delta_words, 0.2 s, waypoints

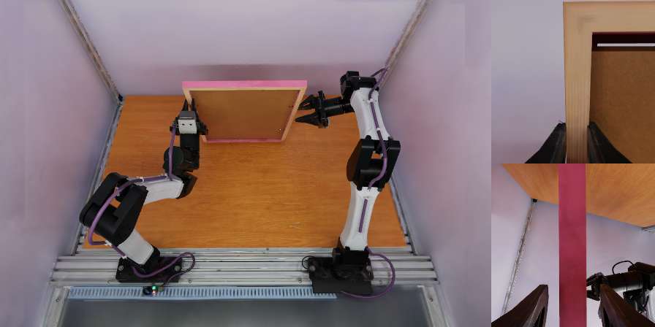R 181 723 616, -91 41 9, 2 24 -97, 36. L -160 624 569, -1 -43 90, 100 0 1, 15. Camera 967, 1 86 51, 100 -1 0

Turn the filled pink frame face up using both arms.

R left 9 up 1 cw 1 close 1 L right 1 down 9 away 5 tipnear 1 close 15
